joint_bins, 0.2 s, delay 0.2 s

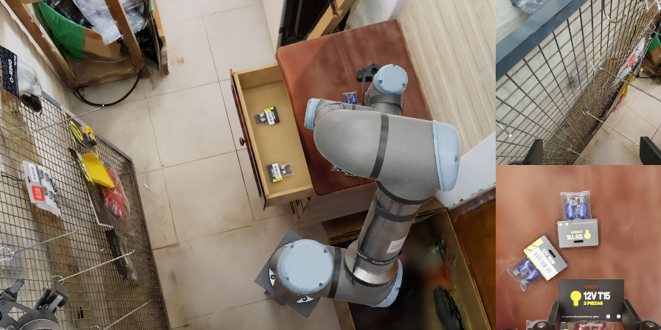R joints -155 -117 -128 -25 90 -15, 69 -702 112, 0 0 -100, -77 -64 0, 58. L joints -77 -54 -111 -77 83 12, 374 143 613, 48 -2 -88, -2 -100 1, 87. Camera 42 -67 1764, 14 -20 -97, -83 -56 0

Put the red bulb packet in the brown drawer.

148 122 123 139 128 90 167 128 128 128 128 128 128 254
